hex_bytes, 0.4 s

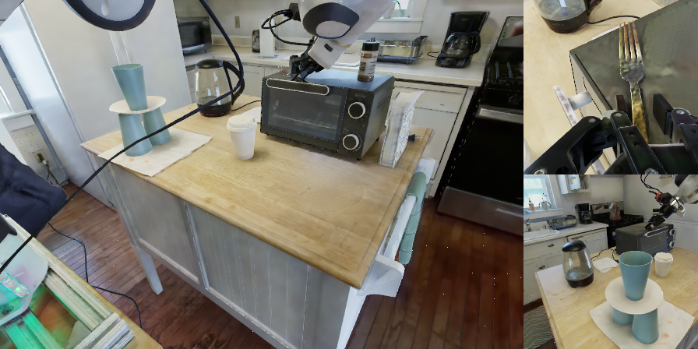R 106 184 853, -36 63 69, 91 6 42, 31. Camera 405, -2 53 85, 100 3 0

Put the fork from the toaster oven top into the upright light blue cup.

8A08017987EC8317E7ABC
